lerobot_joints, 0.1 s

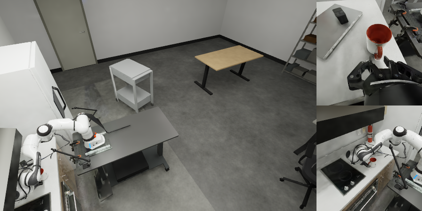R joints -4 74 69 -82 -75 68 -9, 494 287 47, -12 -62 -77, -99 16 3, 45. Camera -183 1389 1584, -33 -68 -65, -90 44 0
{"j1.pos": -3.9, "j2.pos": 74.2, "j3.pos": 69.2, "j4.pos": -82.1, "j5.pos": -74.7, "j6.pos": 68.1, "j7.pos": -9.0, "grip.pos": 56}

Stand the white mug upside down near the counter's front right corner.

{"j1.pos": -5.1, "j2.pos": 74.6, "j3.pos": 68.8, "j4.pos": -84.7, "j5.pos": -76.3, "j6.pos": 70.9, "j7.pos": -7.4, "grip.pos": 55}
